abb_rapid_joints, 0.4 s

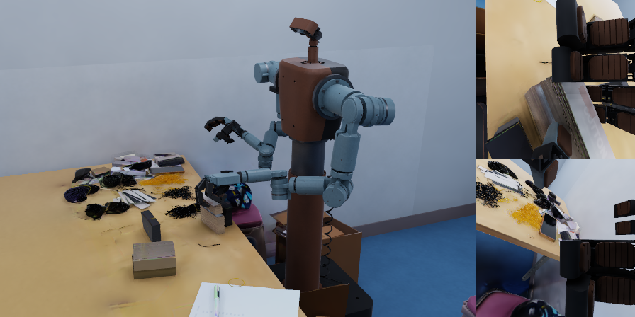R joints 89 -93 33 70 -97 -131 -38, 281 -418 182, 79 2 -61, -2 100 0, 100, tips -76 -56 119, -104 -169 115, -80 -183 111, -14 -82 62, 5 -92 53. L joints -95 -91 -45 77 -82 41 -89, 468 137 104, 9 14 -99, 96 27 12, 31, tips -72 79 104, -76 124 112, -50 126 108, -12 83 61, 8 92 53. Camera 937 1743 893, -32 -88 -34, -94 34 0
T_ROB_R: MoveAbsJ [88.7,-92.9,33.0,69.5,-97.0,-130.5,-37.8], vmax, fine, tool0;
T_ROB_R: g_MoveTo 100.0;
T_ROB_R: Set_thumb [-75.8,-56.4,118.8];
T_ROB_R: Set_index [-103.6,-169.3,115.0];
T_ROB_R: Set_middle [-80.1,-182.8,111.0];
T_ROB_R: Set_ring [-14.1,-81.5,61.5];
T_ROB_R: Set_little [5.5,-91.8,52.7];
T_ROB_L: MoveAbsJ [-95.5,-90.9,-44.7,76.7,-82.3,40.7,-88.7], vmax, fine, tool0;
T_ROB_L: g_MoveTo 30.9;
T_ROB_L: Set_thumb [-72.5,79.2,103.5];
T_ROB_L: Set_index [-75.6,123.6,111.6];
T_ROB_L: Set_middle [-49.6,126.4,107.8];
T_ROB_L: Set_ring [-12.1,82.5,61.2];
T_ROB_L: Set_little [8.4,91.7,52.9];

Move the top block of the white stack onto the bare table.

T_ROB_R: g_MoveTo 100.1;
T_ROB_R: Set_thumb [-75.8,-56.8,118.7];
T_ROB_R: Set_middle [-79.7,-182.1,111.3];
T_ROB_R: Set_ring [-14.1,-81.6,61.6];
T_ROB_L: MoveAbsJ [-92.2,-90.4,-48.3,89.2,-92.6,37.0,-73.0], vmax, fine, tool0;
T_ROB_L: g_MoveTo 0.0;
T_ROB_L: Set_thumb [-72.7,79.1,103.6];
T_ROB_L: Set_ring [-12.1,82.4,61.1];
T_ROB_L: Set_little [8.4,91.7,52.8];
